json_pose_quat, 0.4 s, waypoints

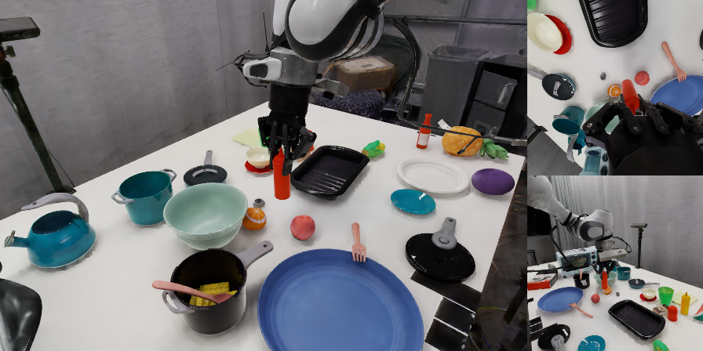R 665 137 146, 0 17 -99, -99 12 2, 33. Camera 311 588 487, 56 -63 -53, -76 -65 -3
{"arm": {"position": [0.665, 0.137, 0.146], "rotation": [0.058, -0.660, 0.746, 0.062], "gripper": 0.033}}

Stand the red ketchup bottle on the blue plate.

{"arm": {"position": [0.544, 0.243, 0.148], "rotation": [0.069, -0.607, 0.790, 0.052], "gripper": 0.000}}
